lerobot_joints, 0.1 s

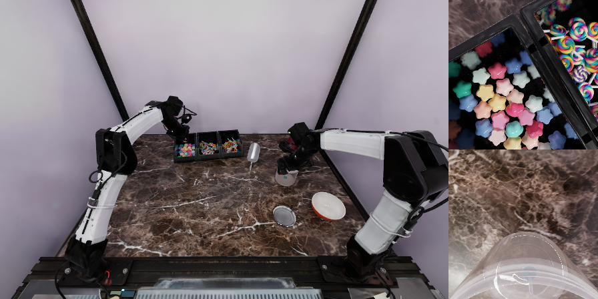R joints 21 97 68 -41 0 0, 362 -281 82, 32 10 -94, 31 -95 0, 85. L joints -19 141 141 -63 5 1, 546 201 116, 38 -23 -90, -38 -92 7, 20. Camera -173 2 651, 76 0 -64, 0 -100 0
{"right_j1.pos": 21.4, "right_j2.pos": 97.2, "right_j3.pos": 68.5, "right_j4.pos": -41.2, "right_j5.pos": 0.3, "right_j6.pos": 0.0, "right_grip.pos": 91, "left_j1.pos": -19.1, "left_j2.pos": 141.2, "left_j3.pos": 140.8, "left_j4.pos": -63.2, "left_j5.pos": 4.6, "left_j6.pos": 1.5, "left_grip.pos": 21}

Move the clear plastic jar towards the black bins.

{"right_j1.pos": 26.4, "right_j2.pos": 95.6, "right_j3.pos": 75.5, "right_j4.pos": -48.6, "right_j5.pos": 0.8, "right_j6.pos": 1.3, "right_grip.pos": 87, "left_j1.pos": -19.0, "left_j2.pos": 139.7, "left_j3.pos": 142.2, "left_j4.pos": -60.7, "left_j5.pos": 4.6, "left_j6.pos": 1.2, "left_grip.pos": 17}
